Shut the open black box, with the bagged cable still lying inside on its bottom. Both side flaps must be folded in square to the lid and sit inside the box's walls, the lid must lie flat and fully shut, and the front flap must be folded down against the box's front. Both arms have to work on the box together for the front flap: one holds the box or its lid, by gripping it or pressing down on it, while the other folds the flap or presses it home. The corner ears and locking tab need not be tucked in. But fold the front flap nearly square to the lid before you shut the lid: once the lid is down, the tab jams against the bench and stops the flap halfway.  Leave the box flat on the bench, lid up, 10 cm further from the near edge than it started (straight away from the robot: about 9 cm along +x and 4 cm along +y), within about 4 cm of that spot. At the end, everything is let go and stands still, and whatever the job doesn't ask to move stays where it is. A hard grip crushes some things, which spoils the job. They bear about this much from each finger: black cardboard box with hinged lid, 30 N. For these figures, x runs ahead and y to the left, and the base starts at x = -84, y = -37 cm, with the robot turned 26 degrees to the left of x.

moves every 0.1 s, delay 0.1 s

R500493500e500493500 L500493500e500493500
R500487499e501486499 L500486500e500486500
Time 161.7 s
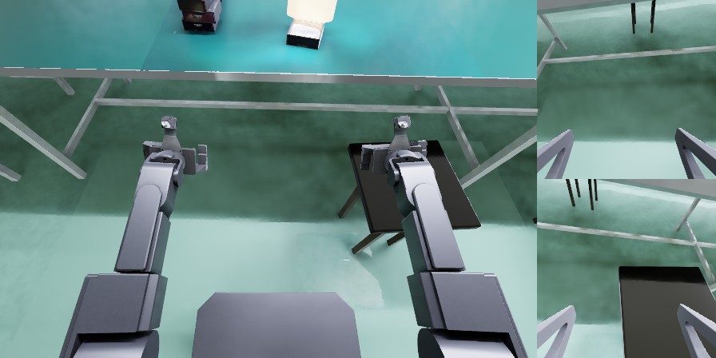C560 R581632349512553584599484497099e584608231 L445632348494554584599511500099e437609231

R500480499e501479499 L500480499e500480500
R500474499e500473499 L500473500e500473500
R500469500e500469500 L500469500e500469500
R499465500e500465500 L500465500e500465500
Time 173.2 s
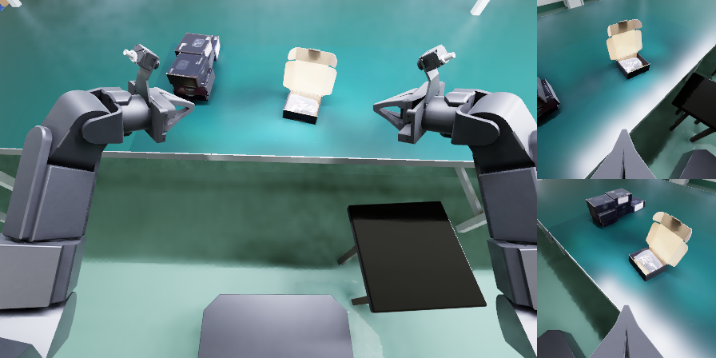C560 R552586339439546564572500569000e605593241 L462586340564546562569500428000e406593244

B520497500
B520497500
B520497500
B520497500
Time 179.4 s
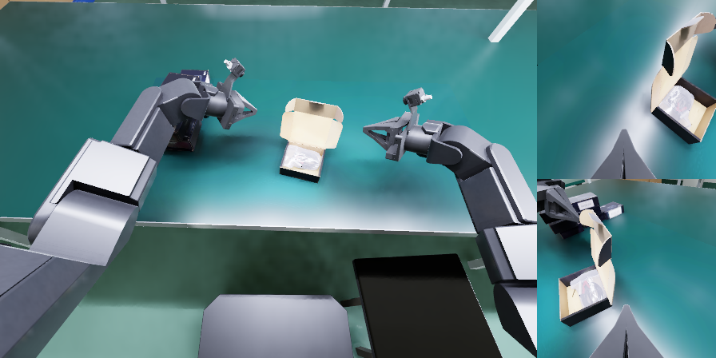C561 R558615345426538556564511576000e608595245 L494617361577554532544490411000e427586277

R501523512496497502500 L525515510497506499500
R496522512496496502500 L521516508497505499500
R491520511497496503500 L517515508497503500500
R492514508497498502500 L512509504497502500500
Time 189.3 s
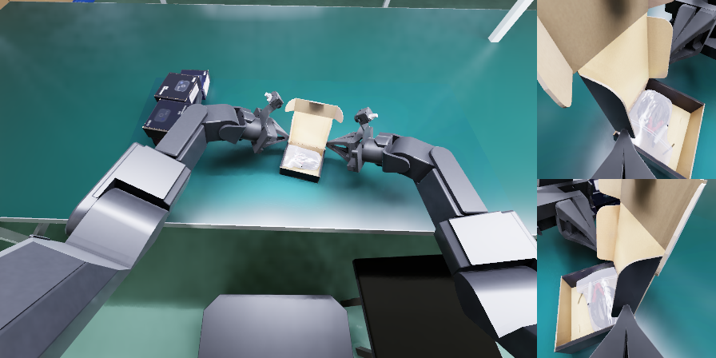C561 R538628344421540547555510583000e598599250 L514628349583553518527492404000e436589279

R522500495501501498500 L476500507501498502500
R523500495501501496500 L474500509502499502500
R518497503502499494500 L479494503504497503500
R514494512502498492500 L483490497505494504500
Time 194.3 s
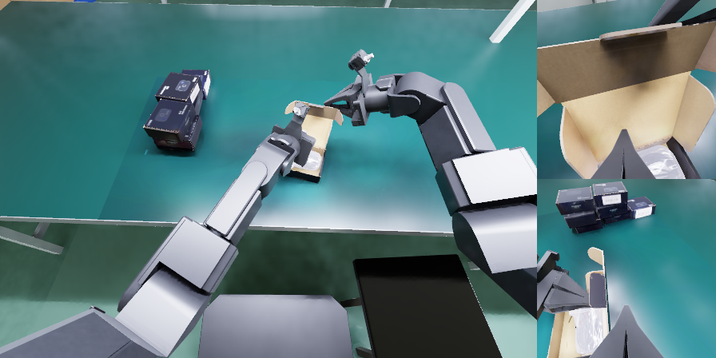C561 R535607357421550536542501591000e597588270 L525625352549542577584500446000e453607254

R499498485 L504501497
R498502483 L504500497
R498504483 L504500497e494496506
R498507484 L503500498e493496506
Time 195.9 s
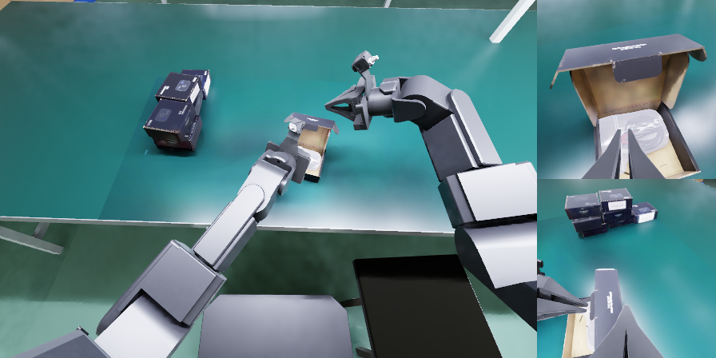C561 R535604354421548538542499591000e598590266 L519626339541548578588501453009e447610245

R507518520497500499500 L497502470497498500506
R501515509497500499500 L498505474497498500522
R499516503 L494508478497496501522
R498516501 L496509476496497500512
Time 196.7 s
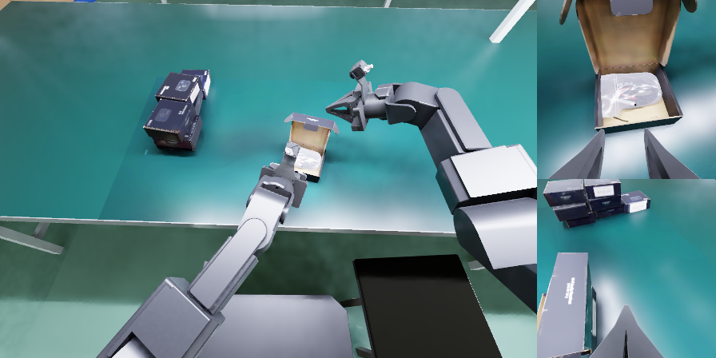C561 R537614360421549538544500590000e597586272 L515630325532554578592502461042e447613232

R497509496 L500506485497498500509
R497510495 L501506485497499500500e498500491
R497512494 L503504486498499499500e499499493
R496514492 L503503486
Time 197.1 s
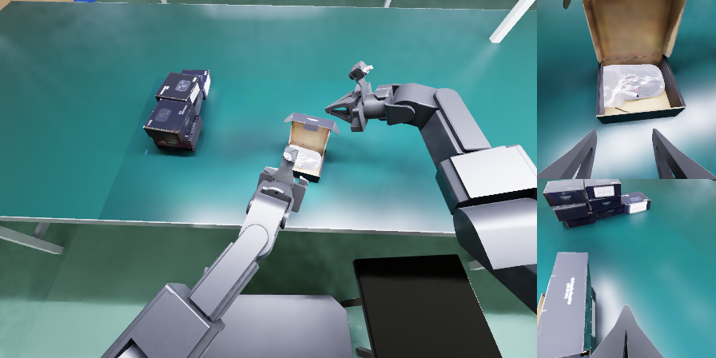C561 R537614360421548538543499590000e597586272 L514632323529556578593502463054e447613230

R497511494 L500504489
R497507496 L499504490
R497504499 L499502492
R497504499 L499502492
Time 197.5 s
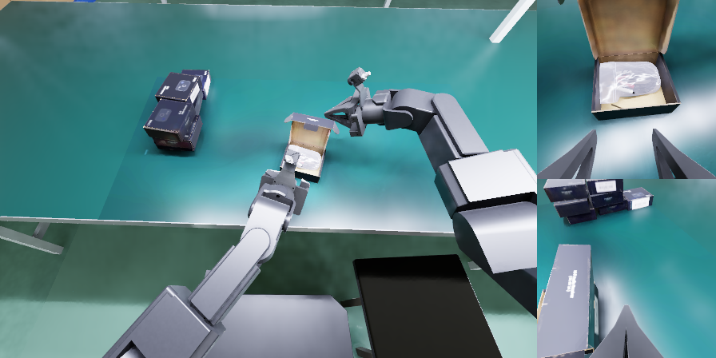C561 R537617359421549538543500590000e597587271 L515632322529556577593501464054e447613230

R497504499 L499502492
R497504499 L499502492
R498502499 L500502494
L500500497
hold
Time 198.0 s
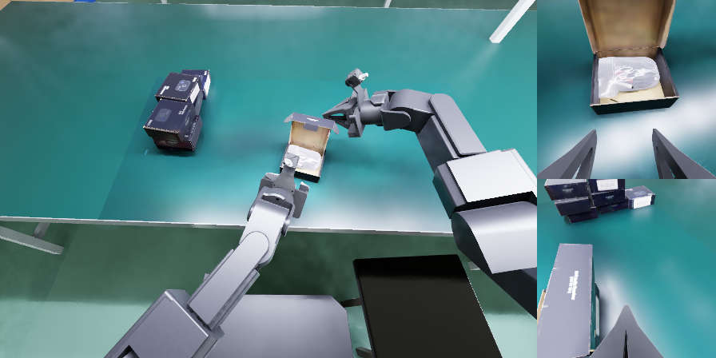C561 R536617359421549537543500591000e596587271 L515633320530557577593501463054e446613229

hold
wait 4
R499498494 L501501500499498501500
R498496488500501500500 L501503500498497501500
R493492477 L505504499498497500500
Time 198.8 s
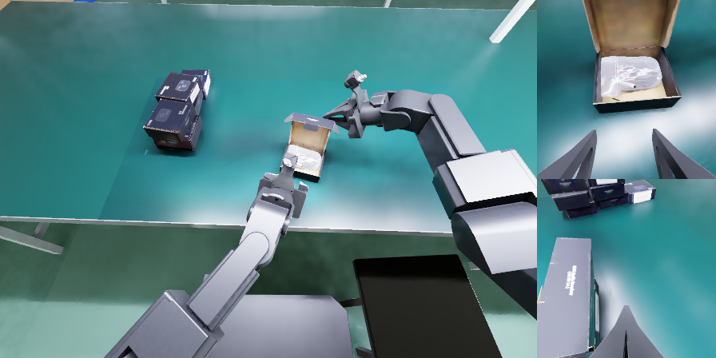C561 R536619357423552537543500590000e596588270 L514633320528557577594501465054e447613228

R492490471 L507506499497497500500
R491488468503500502500 L508507499497497500500
R490488468503500502500 L506507500498496501500
R490494467502499501500 L506507500498497501500
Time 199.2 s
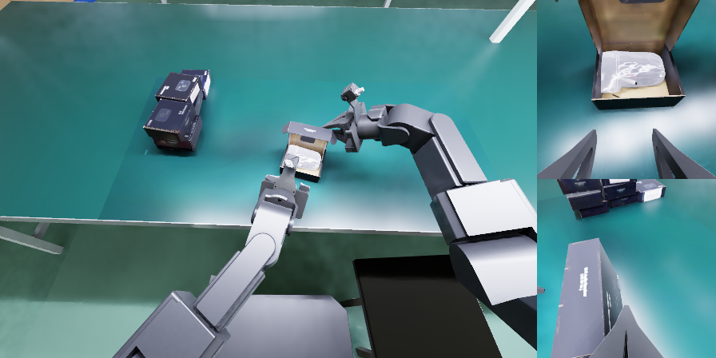C561 R533619347423552537544501590000e596595260 L514635320524559577595501469054e449613228

R491500469502499499500 L507507499497498500500e505499506
R493509473 L505506500e501498508
R494515476501500499500 L506504503
R498519483 L501503508
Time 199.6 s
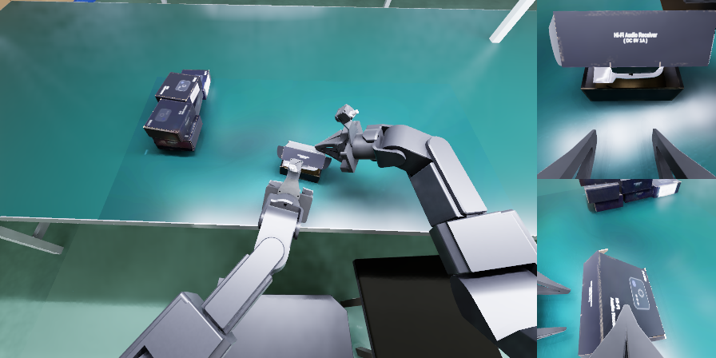C561 R530623335424553537543500590000e596600250 L516639318522562575596500472054e451613228

R497517490500500500500 L500503510
R497515496 L500501513
R499517497499500499500 L501499515
R499513496 L501496514
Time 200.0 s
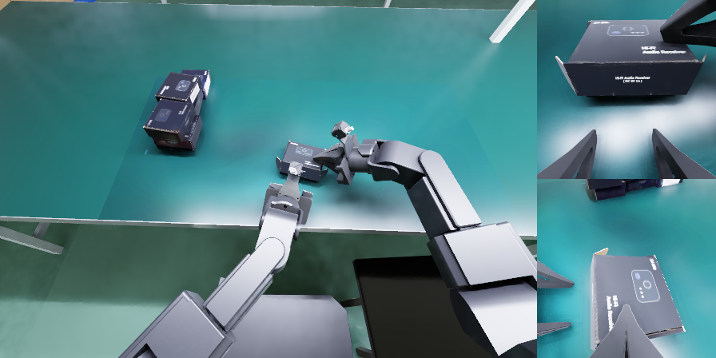C561 R529630333424553538544498590000e596601246 L516642318522563575596500472054e451613229

R497510497 L502496514e499497517
R496510499 L502496515e500496519
R496509499 L503494516
R497506499 L500496515
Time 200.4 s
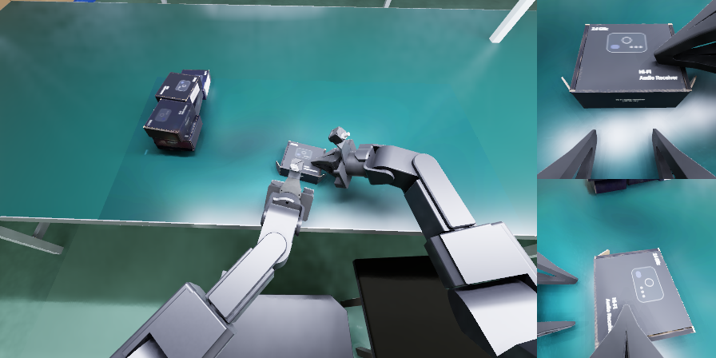C561 R529633333424553538544498590000e595601247 L517642320522562575596500472054e451613232

R498506499 L501497514
R499506498 L502495516
R499506498 L502493514
R499505498 L502494514
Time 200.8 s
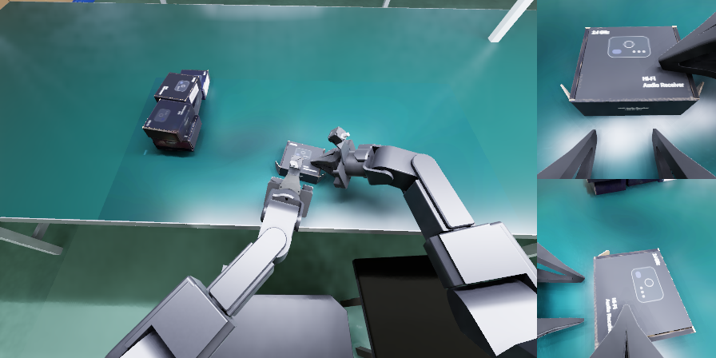C561 R528633333424553538544499590000e595602247 L517642323521562575596501472054e451613234

R499505498 L504494515e501496518
R499505498 L504494515e500495519
R499505498 L503494513
R499505498 L499496508
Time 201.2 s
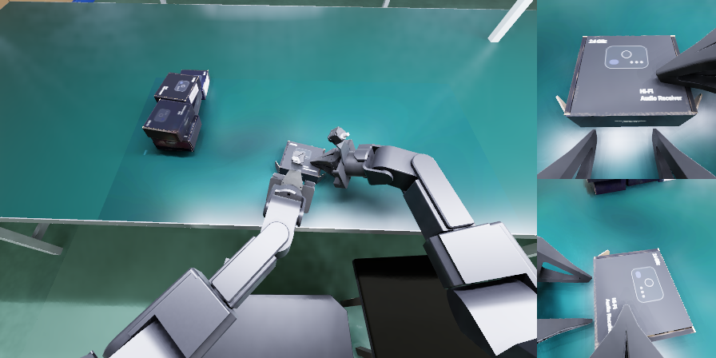C561 R528633333424553538544499590000e595602247 L518642325522562575596500472054e451612238

R499505498 L499497507
R500505498 L499497507
R499505498 L499496507
R499505498 L500496506
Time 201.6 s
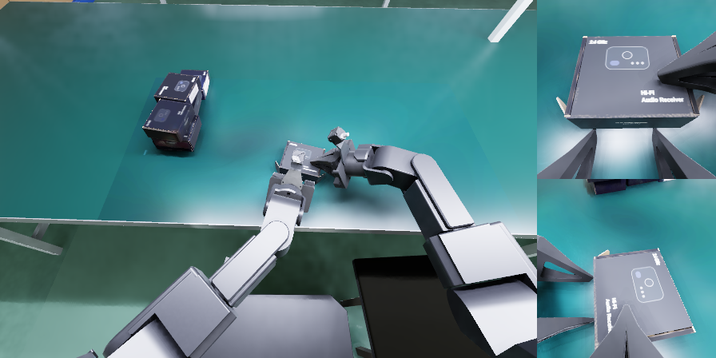C561 R528633333424553538544499590000e595602247 L518642325522562575596500472054e451612238

R499505498 L500496504
R500505498 L500498502
R499505498 L500498501
R499505498 L500498501
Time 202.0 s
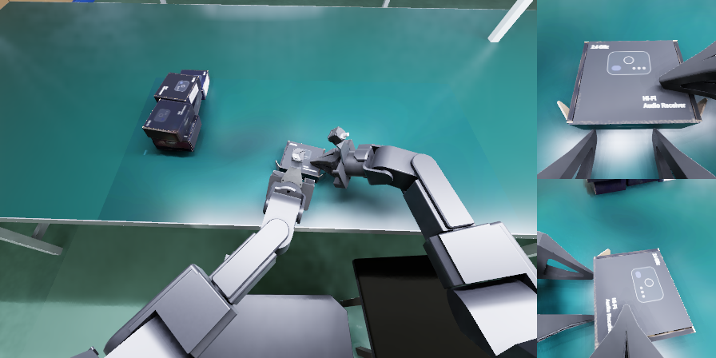C561 R528633333424553538544499590000e595602247 L518641326522562576596501472054e451612239

R499505498 L500498501
R500505498 L500498501
R500505498 L500498501
R499505498 L500498501
R500505498 L500498501
R500505498 L500498501
R499505498
R499505498 L500498502
R500505498 L501498503
R500505498 L501498504
R500505497 L501498504
R500505497 L501498504
R500505497 L501498504
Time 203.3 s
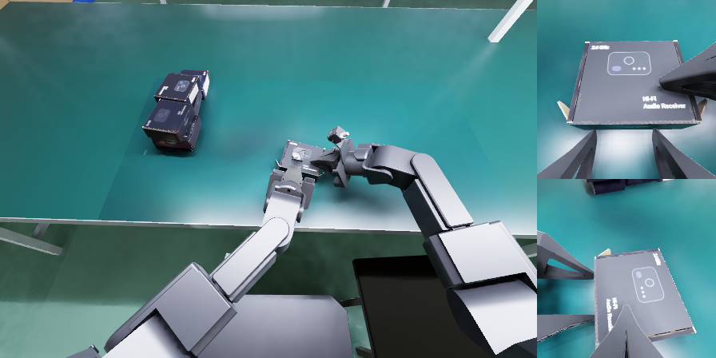C561 R528633333424553538544499590000e595601247 L518641327521562576596501472054e451612240

R500505497 L501498504
R500505496 L501498503e499497507
R500505496 L501498503e498497506
R499505496 L501497503
R499505496 L500497503
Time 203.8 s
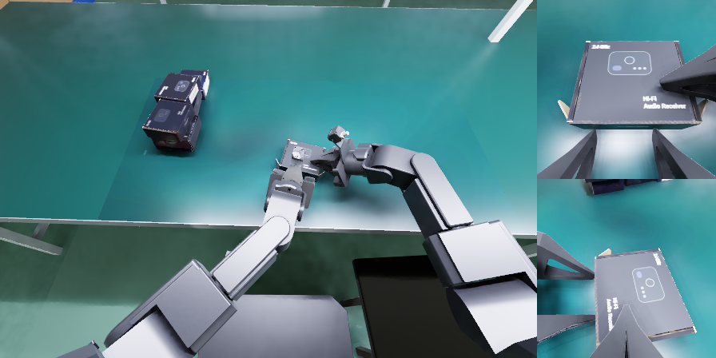C561 R528633334424553538545499590000e595601247 L518641328521562576596501472054e451611241

R499505495 L500497503
R499505495 L500497503
R499505495 L500497503
R499505495 L500497503
R499505495 L500497503
R499505496 L500497503
R499505495 L500497503
R499505495 L500497503
R500501495 L500497502
R501497495 L500497503
R507489493499499500514 L500497504
R512481492500499501505 L500497505
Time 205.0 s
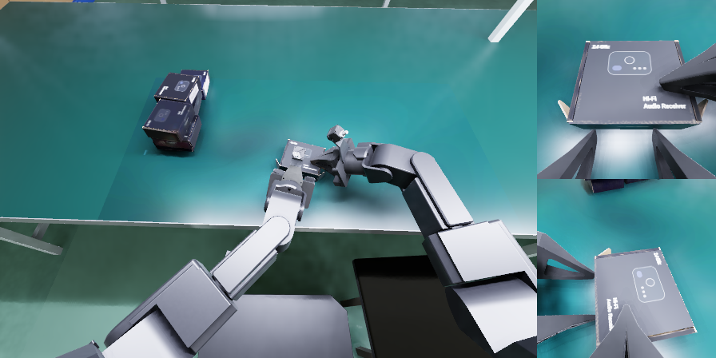C561 R528633333425555537544500590001e595601247 L518641328521562576596501472054e451611242

R523474491501500501507 L500497513
R531467493503500501500 L500500517
R527468497505500501505 L498501516
R526469496505500501518 L499500520
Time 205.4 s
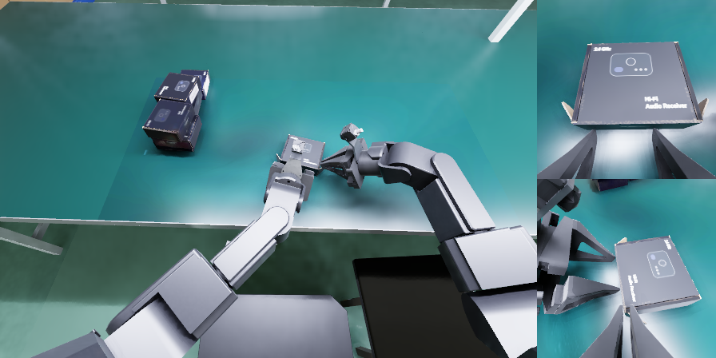C561 R534629329425556534544503590006e599600244 L518641332521561576596502471054e451610245

R524470492503499502518 L503501522e504492521
R523475494504500500510 L502500520e504492520
R522477496504500500532 L502498517
R516477494503499502531 L504503510
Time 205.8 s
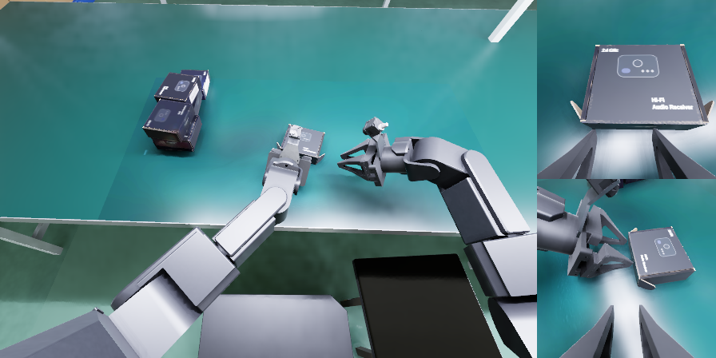C561 R544623328425556535544502590030e607597241 L517640343521561577596502472054e452607254

R516479495504499501518 L503505509
R515481496504500501500 L504501509
R510481496503499502500 L503500508
R507482496503499502500 L503500505
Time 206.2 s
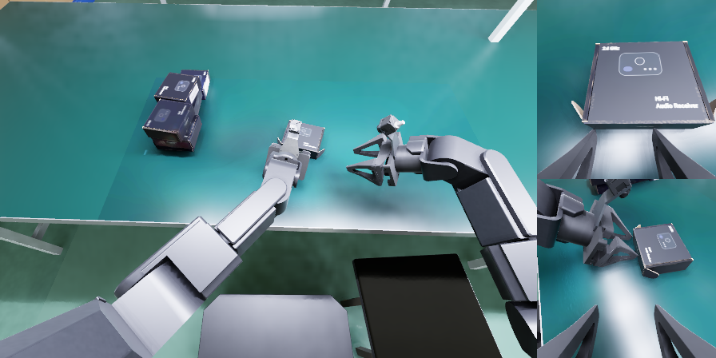C561 R549620326425556536544502590054e610595240 L517641347521561576596503472054e452606258

R506484498503499501506 L503500504
R504484498503499501506 L504500505e501495508
R504485498504499501500 L503500506e501494510
R503485498504499501500 L503499506
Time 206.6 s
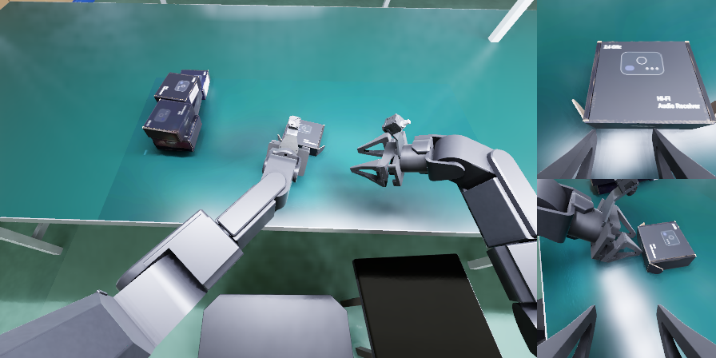C561 R551619326425556535544503590059e612594239 L517640350521561576596501472054e453604260

R503486498503499501500 L502502501
R502486498503499501500 L502504497
R502486498503499501500 L503503496
R501486498503499501500 L503502496
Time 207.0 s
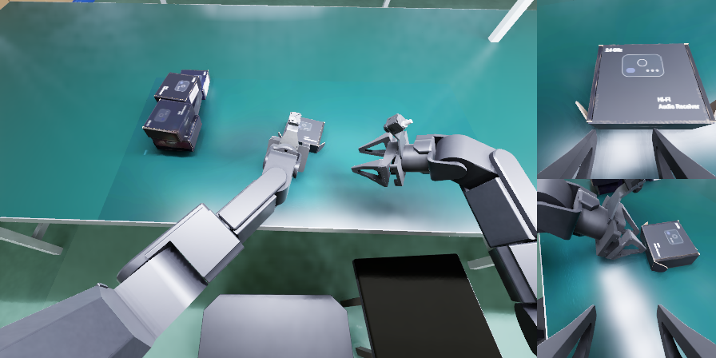C561 R551619326425556535544502590059e612593239 L517640352521561576596502472054e453603263

R501486499503499502500 L503502496
R502490500 L502502496
R501494499 L502502496
R500496499 L502502496
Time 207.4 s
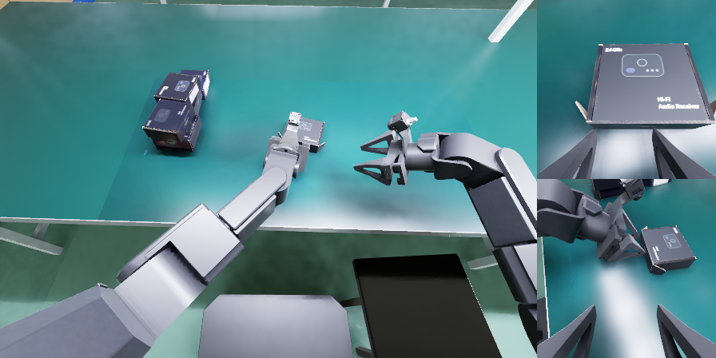C561 R552616325425555536544501590059e613593239 L517640352521561576596502473054e453603263

R500498500 L502500498
R500498500 L502500498
L502500498
L502500498
L502500498
L501500498
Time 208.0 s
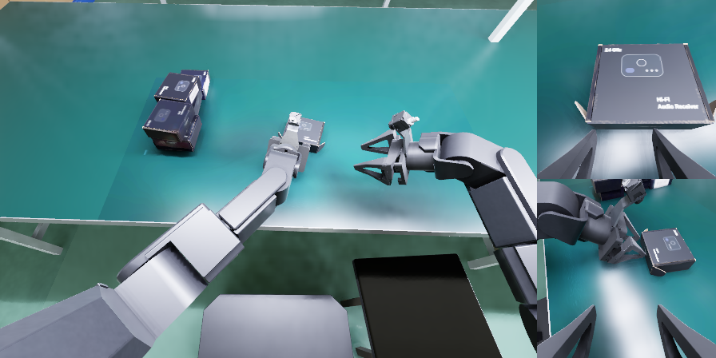C561 R552615325424554536543501590059e613593238 L517640352521561576596501472054e453603263

L500501498
hold
hold
hold
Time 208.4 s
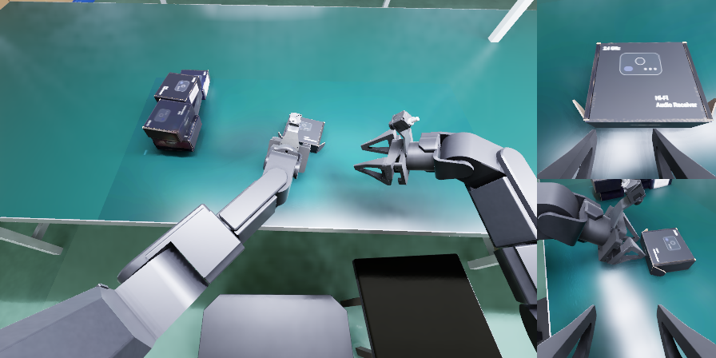C561 R552615325424554536543501590059e613593238 L518640352521561576596501472054e453603262

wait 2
L498497494
L496494487
L492482479
L485471476
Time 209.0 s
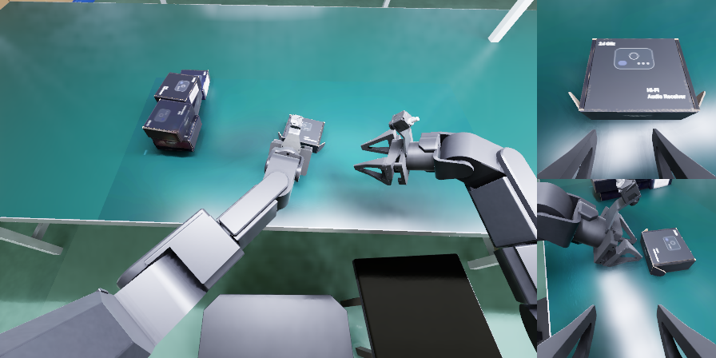C561 R552615325424554536543501590059e613593238 L518639347522562575596500472054e452605260

L482460482
L485455487503500499500
L493468495504501499500
L497484499503501500500
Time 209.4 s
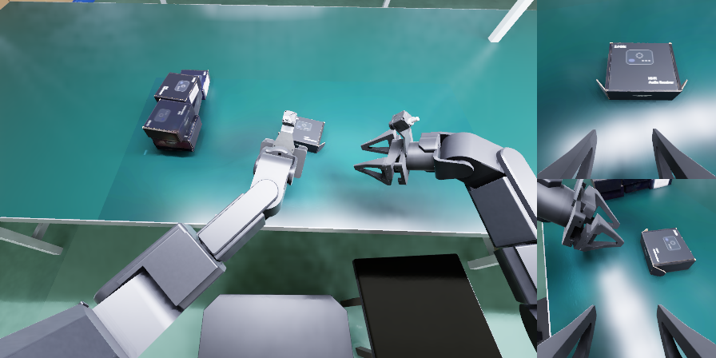C561 R552615325424554536543501590059e613593238 L513629340521563575596500473054e445606256

L496499500
L495500501
L495500501
L495500501
L495500501
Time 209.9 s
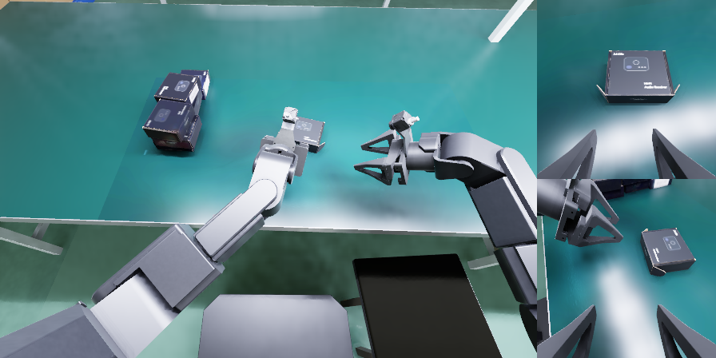C561 R552615325424554536543501590059e613593238 L513625340522562576596500472054e445606256

L497499501
L499498501
L500498501
L500498501
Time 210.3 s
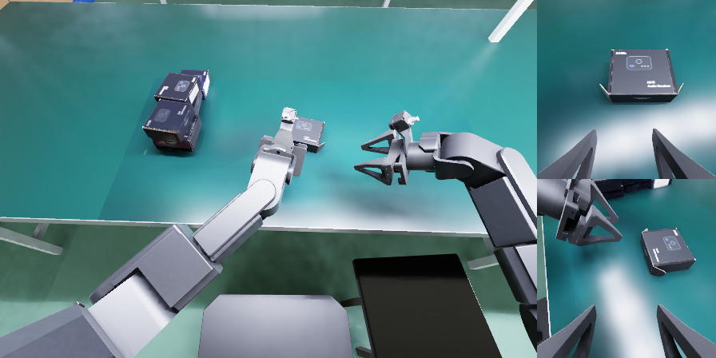C561 R552615325424554536543501590059e613593238 L512626340521562576596501472054e444606256

L500498501
L499498501
hold
hold
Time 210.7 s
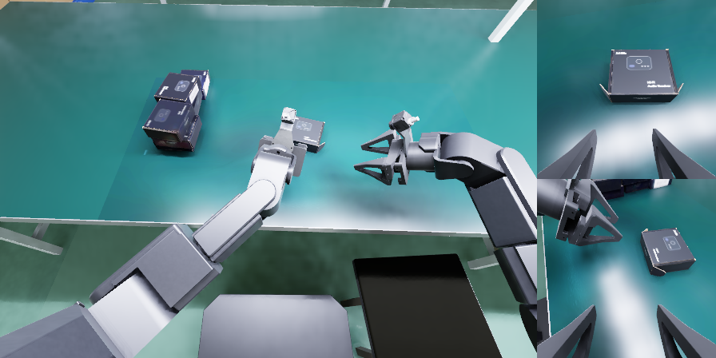C561 R552615325424554536543501590059e613593238 L512626340521562576596501472054e444606256

hold
hold
hold
hold
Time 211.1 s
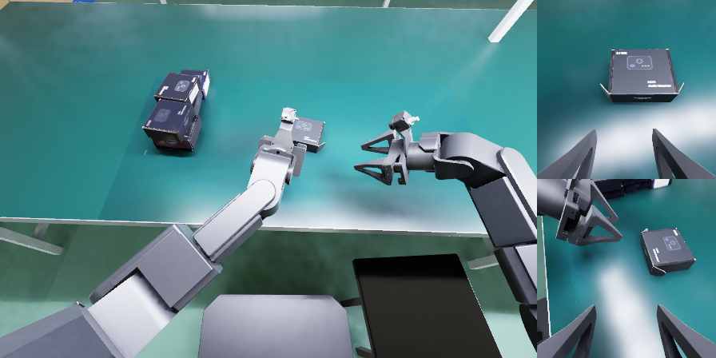C561 R552615325424554536543501590059e613593238 L512626340521562576596501472054e444606256

hold
hold
hold
hold
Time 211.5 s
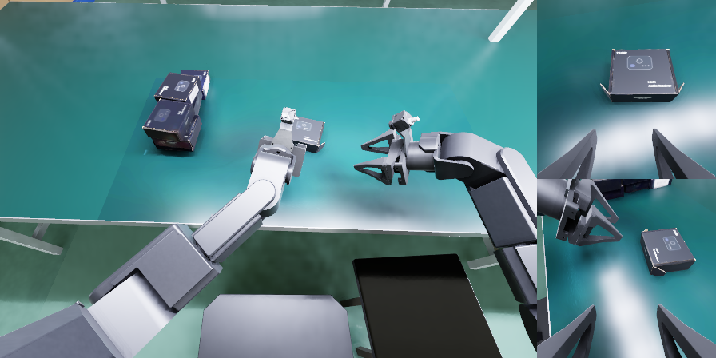C561 R552615325424554536543501590059e613593238 L512626340521562576596501472054e444606256

done
